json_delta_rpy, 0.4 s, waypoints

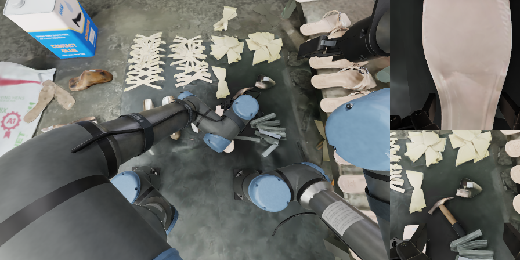R 379 -317 410, 46 -2 -89, -4 -100 0, 88. L 258 -147 32, -1 0 -100, 10 -99 0, 75. Camera 88 -3 751, 23 2 -97, 2 -100 -2

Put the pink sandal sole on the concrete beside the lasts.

{"left": {"position": {"x": 17.5, "y": 78.8, "z": 99.6}, "rotation": {"roll": -0.1, "pitch": -0.1, "yaw": 9.0}, "grip": 0.39}}
